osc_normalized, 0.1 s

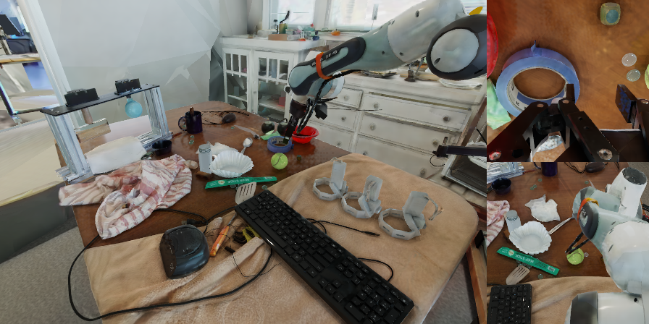R 726 -358 80, 25 8 -96, -27 96 1, 43. Camera 372 515 522, 47 -72 -51, -84 -54 -2

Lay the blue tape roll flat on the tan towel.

[0.011, -0.004, -0.001, 0.004, -0.013, -0.004, 0.00]
